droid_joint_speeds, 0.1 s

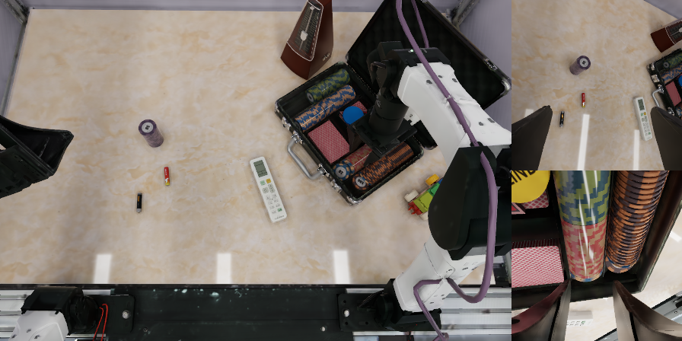R joints 4 111 86 -71 7 59, 318 -269 71, -10 -12 -99, -81 -57 16, 41. L joints -2 44 67 -49 7 -28, 236 265 322, 89 -14 -44, 10 -88 47, 93. Camera 45 -30 779, 31 -1 -95, -1 -100 1

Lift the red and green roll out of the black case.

[0.00, 0.01, -0.07, 0.08, 0.00, 0.00, 0.57, 0.00, 0.00, 0.00, 0.00, 0.00, 0.00, 0.01]
